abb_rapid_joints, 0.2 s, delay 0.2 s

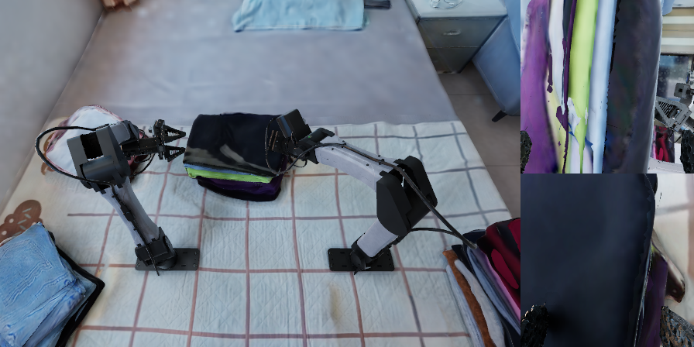R joints 37 95 68 -25 7 45, 363 -64 132, 56 26 -78, -8 -93 -37, 73. L joints 22 122 81 -58 74 12, 395 295 105, 31 -91 -27, 6 -26 96, 94. Camera -137 -11 848, 48 2 -88, 1 -100 -2
T_ROB_R: MoveAbsJ [37.1,95.1,68.2,-25.0,7.1,45.2], vmax, fine, tool0;
T_ROB_R: g_MoveTo 72.9;
T_ROB_L: MoveAbsJ [22.2,122.3,80.6,-58.4,74.1,12.3], vmax, fine, tool0;
T_ROB_L: g_MoveTo 94.0;

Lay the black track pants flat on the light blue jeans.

T_ROB_R: MoveAbsJ [41.7,102.4,76.8,-25.8,10.7,49.1], vmax, fine, tool0;
T_ROB_R: g_MoveTo 72.2;
T_ROB_L: MoveAbsJ [22.3,119.4,80.9,-55.9,73.9,10.4], vmax, fine, tool0;
